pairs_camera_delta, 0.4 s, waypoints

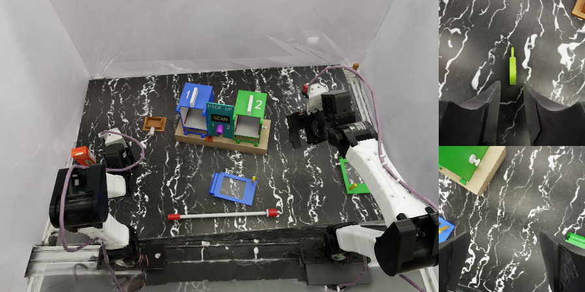R 259 -41 910, -23 -20 95, 93 -32 16, 89. L -341 43 1080, -31 -43 85, 93 -34 16, 27. Camera 967, -3 -51 -86

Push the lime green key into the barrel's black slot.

R: grip=+1 | L: position x=-5 y=-13 z=+13 rotation rx=+1.9 ry=+0.2 rz=+0.5 grip=+1
